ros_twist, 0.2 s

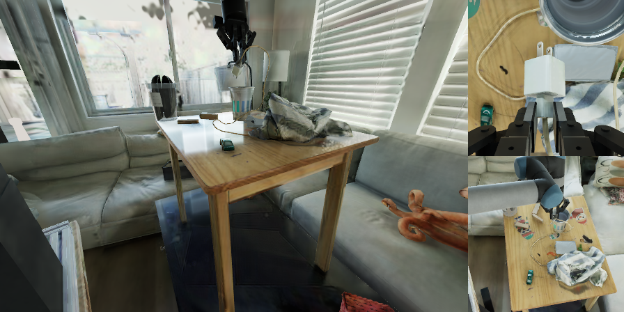R 610 85 213, -13 -32 -94, 95 -32 -2, 13. Camera 172 -365 139, 62 68 -39, 74 -68 -1

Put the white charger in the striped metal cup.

twist: {linear: {x: 0.078, y: 0.056, z: -0.016}, angular: {x: -0.04, y: 0.03, z: -0.02}}
gripper: {position: 0.000}
